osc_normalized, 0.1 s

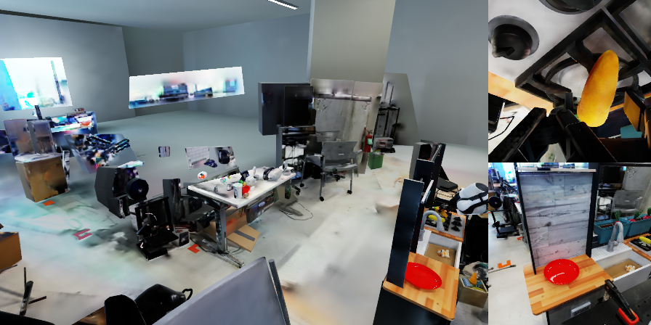R 625 -582 66, 43 -40 -81, 68 74 0, 54. Camera 553 1550 992, 65 -69 -33, -73 -69 0

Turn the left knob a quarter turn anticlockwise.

[-0.061, 0.073, 0.082, 0.038, 0.031, -0.012, -0.24]
